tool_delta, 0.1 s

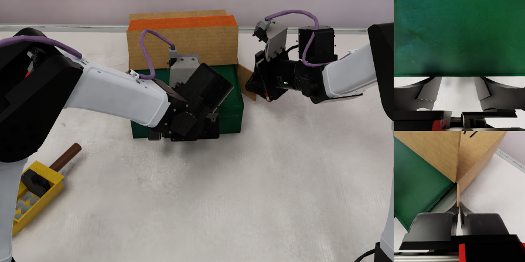R 123 643 726, -67 41 62, 68 -1 74, 3. L -25 661 613, -7 63 77, 100 2 8, 82. Camera 699, 1 74 67, 100 -1 0

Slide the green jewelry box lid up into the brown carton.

R500500501499499501497 L505506494498502499501
